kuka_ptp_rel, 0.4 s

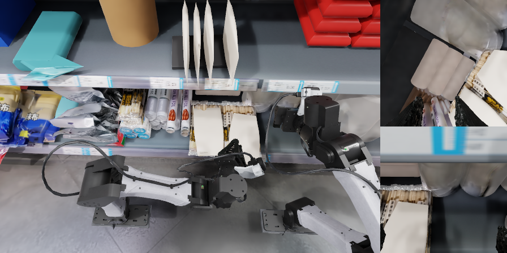R joints 22 53 66 -48 18 13, 279 -257 310, 84 0 -55, -2 -100 -2, 94. L joints -87 94 59 22 -70 46, 179 -86 258, 95 -30 -9, -23 -47 -85, 30. Camera -148 39 915, 51 3 -86, 4 -100 -1

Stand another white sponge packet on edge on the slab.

L: PTP_REL {A1 -1.14, A2 6.35, A3 2.27, A4 -4.97, A5 0.07, A6 1.30}
L: GRIP(30.2)
